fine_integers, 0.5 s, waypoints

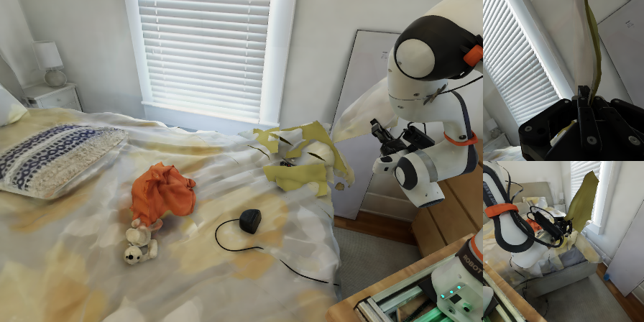R 513 -170 322, 93 -24 29, -7 -87 -49, 4. Camera -68 646 712, 75 -35 -56, -40 -91 4
51290,-16974,32194,-16086,6704,-23363,386

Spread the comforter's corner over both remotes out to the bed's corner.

53358,-23122,32958,-14015,8066,-22032,2
